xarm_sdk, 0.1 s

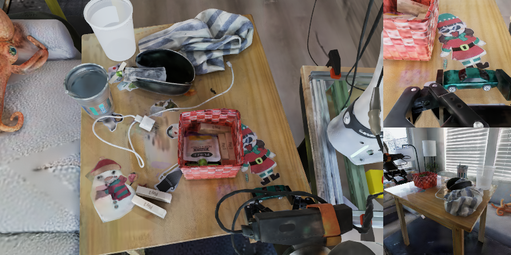R 306 248 40, 16 -80 -57, -98 -18 -2, 69. Camera 452 415 660, 3 -45 -89, -100 -5 -1
arm.set_servo_cartesian([305.7, 248.2, 40.4, -177.6, -54.9, -81.6])
arm.set_gripper_position(666)

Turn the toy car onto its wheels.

arm.set_servo_cartesian([306.0, 255.4, 21.3, -180.5, -59.2, -80.0])
arm.set_gripper_position(275)
